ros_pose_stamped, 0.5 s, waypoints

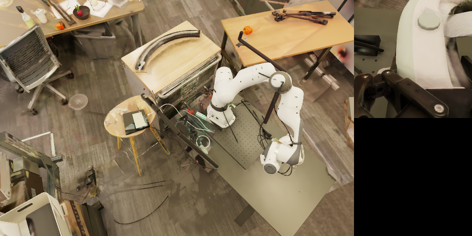R -98 508 106, -77 -10 -63, -13 99 0, 82. Camera 778 449 1584, -30 -35 -89, -76 65 0
pose: {position: {x: -0.0985, y: 0.5078, z: 0.1060}, orientation: {x: 0.060, y: -0.900, z: 0.029, w: 0.430}}
gripper: {position: 0.0822}

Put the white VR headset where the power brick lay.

pose: {position: {x: -0.0983, y: 0.5054, z: 0.0803}, orientation: {x: 0.062, y: -0.901, z: 0.031, w: 0.429}}
gripper: {position: 0.0424}
